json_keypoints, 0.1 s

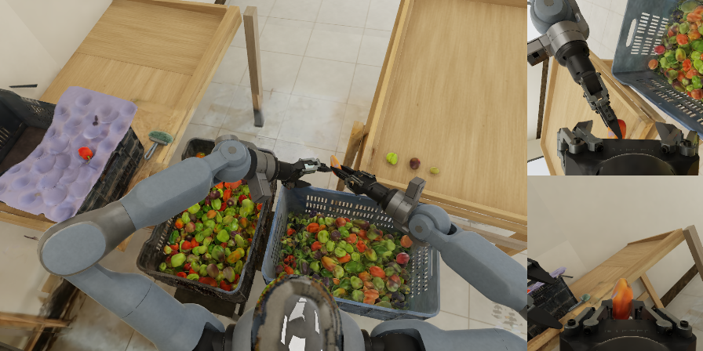R 494 -121 281, 65 74 -16, 60 -63 -50, 24. L 438 -70 322, 20 -74 -64, -11 63 -77, 85. Camera -5 1 1161, 47 9 -88, 4 -100 -8
{"right": {"points": [416.0, -210.3, 300.0, 480.9, -107.4, 292.2, 506.9, -134.7, 270.3]}, "left": {"points": [414.6, 19.3, 398.5, 432.2, -36.4, 281.3, 444.3, -102.9, 361.8]}}

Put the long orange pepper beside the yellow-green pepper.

{"right": {"points": [471.8, -269.7, 273.5, 556.6, -187.2, 245.8, 571.7, -217.6, 227.9]}, "left": {"points": [414.7, 19.3, 398.3, 432.1, -36.3, 280.9, 444.3, -103.0, 361.7]}}
